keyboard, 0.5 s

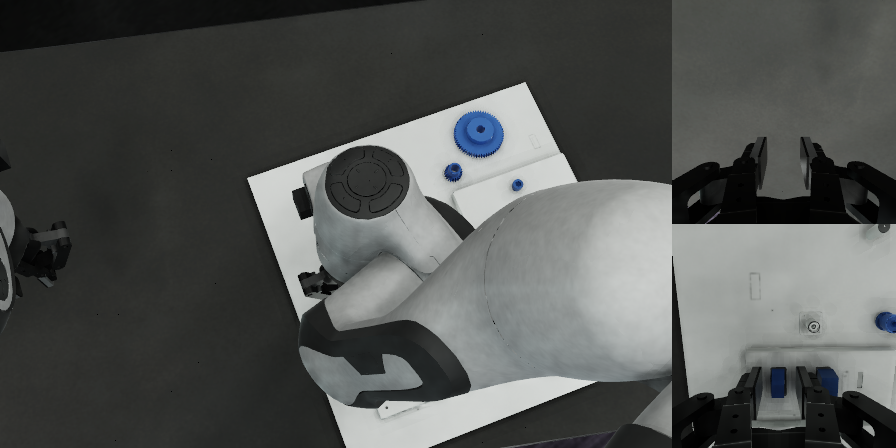R 23 973 254, 0 100 0, 94 0 35, 26. L -309 826 221, 0 100 0, 94 0 35, 26. Camera 1007, 0 95 32, 100 0 0

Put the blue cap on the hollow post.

R> r14
